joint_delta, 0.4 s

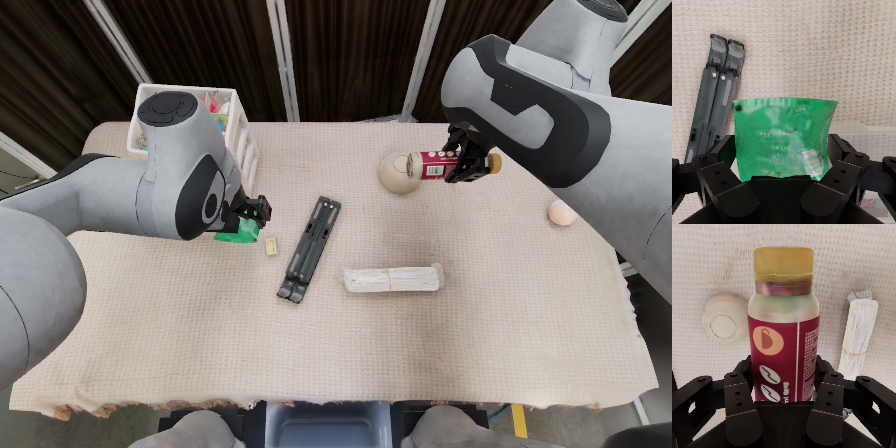R joints -6 -4 0 -130 15 123 29, 502 -256 250, -1 21 -98, -100 -3 0, 48. L joints 5 -8 -17 -146 -4 136 131, 423 158 175, -4 -1 -100, 8 100 -1, 80. Camera 144 -36 845, 37 0 -93, -2 -100 -1

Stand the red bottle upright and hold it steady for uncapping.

R500500500500500500500461 L558542575543539508628498
